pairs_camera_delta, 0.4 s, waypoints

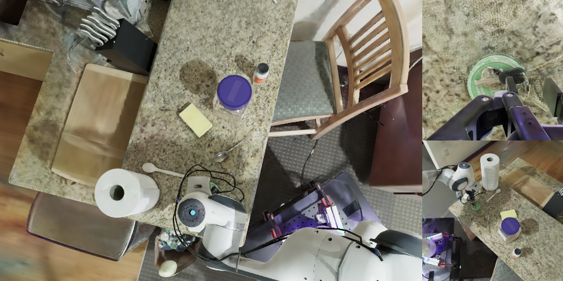R -22 212 1099, 8 11 99, -72 69 -2, 32. Camera 1166, 0 -17 -99

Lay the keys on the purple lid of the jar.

position x=+2 y=+4 z=+3 rotation rx=+0.0 ry=-1.0 rz=-1.4 grip=-32
